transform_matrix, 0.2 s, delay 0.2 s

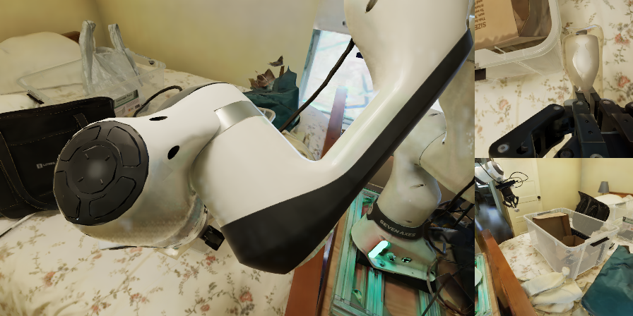R 392 332 314, 15 -50 -85, -98 6 -21, 8. Camera 211 571 716, 32 -72 -62, -89 -45 5
matrix: -0.155 -0.976 0.155 0.392 -0.866 0.059 -0.496 0.332 0.475 -0.211 -0.855 0.314; gripper: 0.008

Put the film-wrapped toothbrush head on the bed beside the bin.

matrix: -0.040 -0.981 0.189 0.380 -0.889 -0.052 -0.456 0.366 0.457 -0.186 -0.870 0.274; gripper: 0.000
